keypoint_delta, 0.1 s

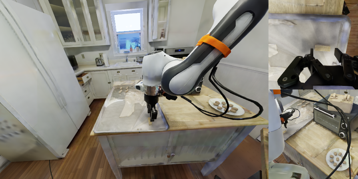R 73 373 360, 0 100 2, 7 2 -100, 60. Camera 428, -3 47 88, 100 7 0

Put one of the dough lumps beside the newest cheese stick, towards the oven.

R540471506505501501496498492
